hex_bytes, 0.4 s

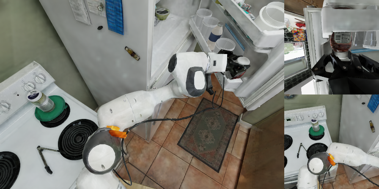R 446 454 465, 97 17 20, -19 -4 98, 53. Camera 878, 0 84 55, 100 0 0

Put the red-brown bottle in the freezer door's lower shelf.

8037FC8087FF8097FCD87
